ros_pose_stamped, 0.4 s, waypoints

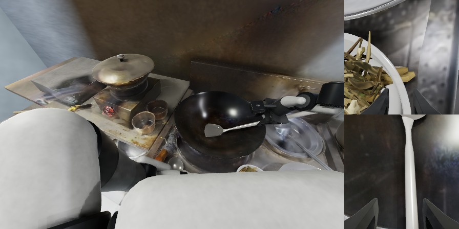R 425 -322 239, 27 21 -94, 96 -6 26, 39. L 159 -279 54, -7 -59 -80, -95 29 -13, 21. Base. Camera 65 55 678, 68 0 -73, -3 -100 -3
right_pose: {position: {x: 0.4249, y: -0.3224, z: 0.2385}, orientation: {x: 0.708, y: 0.685, z: 0.172, w: 0.018}}
right_gripper: {position: 0.0394}
left_pose: {position: {x: 0.1593, y: -0.2794, z: 0.0542}, orientation: {x: 0.549, y: -0.775, z: 0.233, w: 0.211}}
left_gripper: {position: 0.0213}
base: {forward: 0.0000, left: 0.0000, turn_left: 0.000}

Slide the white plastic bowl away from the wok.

right_pose: {position: {x: 0.4249, y: -0.3224, z: 0.2385}, orientation: {x: 0.708, y: 0.685, z: 0.173, w: 0.018}}
right_gripper: {position: 0.0401}
left_pose: {position: {x: 0.1584, y: -0.2735, z: 0.0873}, orientation: {x: 0.548, y: -0.774, z: 0.236, w: 0.211}}
left_gripper: {position: 0.0218}
